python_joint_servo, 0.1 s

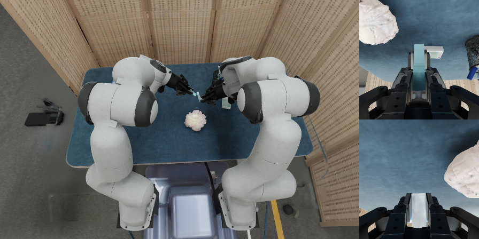R joints -2 19 3 -130 70 129 -4, 519 -101 112, 7 74 -67, -100 10 0, 18. L joints -22 17 10 -122 -69 121 -94, 526 -21 185, -6 -77 -63, 100 -8 0, 16. Camera -148 20 1126, 46 1 -89, 0 -100 -2
right.servo_j([-0.030, 0.329, 0.052, -2.275, 1.216, 2.257, -0.076])
right.gripper.move(0.018)
left.servo_j([-0.380, 0.295, 0.171, -2.135, -1.202, 2.110, -1.647])
left.gripper.move(0.016)

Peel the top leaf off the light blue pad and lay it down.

right.gripper.move(0.000)
left.servo_j([-0.367, 0.314, 0.168, -2.125, -1.221, 2.086, -1.622])
